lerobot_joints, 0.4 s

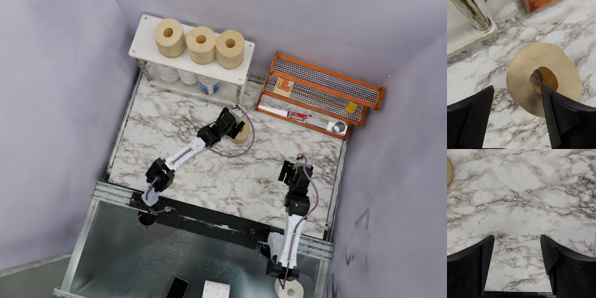R joints 1 66 69 -49 0 0, 300 -298 231, 69 2 -72, 2 -100 0, 67. L joints -34 119 100 -23 -5 -6, 470 6 130, 66 -33 -67, -44 -90 1, 67. Camera 98 -43 1522, 17 4 -98, 25 -97 0
{"right_j1.pos": 0.8, "right_j2.pos": 66.0, "right_j3.pos": 69.5, "right_j4.pos": -49.2, "right_j5.pos": -0.1, "right_j6.pos": -0.4, "right_grip.pos": 74, "left_j1.pos": -33.8, "left_j2.pos": 119.0, "left_j3.pos": 99.6, "left_j4.pos": -22.7, "left_j5.pos": -5.3, "left_j6.pos": -5.7, "left_grip.pos": 74}

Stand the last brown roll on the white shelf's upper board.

{"right_j1.pos": 0.8, "right_j2.pos": 66.0, "right_j3.pos": 69.5, "right_j4.pos": -49.2, "right_j5.pos": -0.1, "right_j6.pos": -0.4, "right_grip.pos": 75, "left_j1.pos": -33.5, "left_j2.pos": 123.8, "left_j3.pos": 101.5, "left_j4.pos": -19.4, "left_j5.pos": -5.1, "left_j6.pos": -5.5, "left_grip.pos": 75}
